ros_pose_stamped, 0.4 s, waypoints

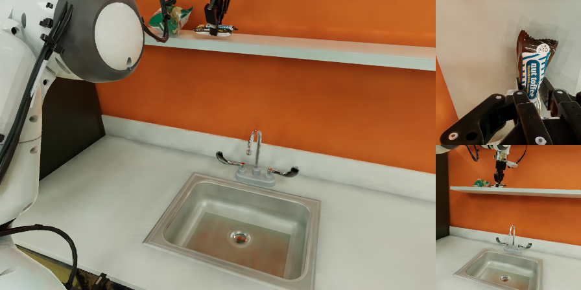R 709 -40 646, 27 22 -94, -96 5 -27, 23. Camera -86 -334 786, 80 29 -53, 34 -94 0
pose: {position: {x: 0.7092, y: -0.0397, z: 0.6458}, orientation: {x: -0.689, y: 0.702, z: -0.019, w: 0.176}}
gripper: {position: 0.0226}

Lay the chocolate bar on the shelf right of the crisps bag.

pose: {position: {x: 0.7120, y: -0.0370, z: 0.6413}, orientation: {x: -0.688, y: 0.705, z: -0.012, w: 0.169}}
gripper: {position: 0.0000}
